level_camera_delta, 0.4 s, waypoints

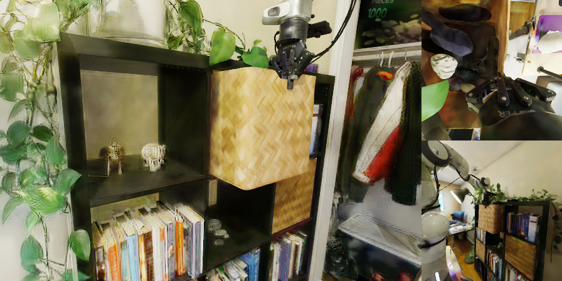R 224 -40 670, 1 100 -2, 60 -2 -80, 6. Camera 257, 1 19 98, 100 -3 0

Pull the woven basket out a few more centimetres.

R501494499502501501494
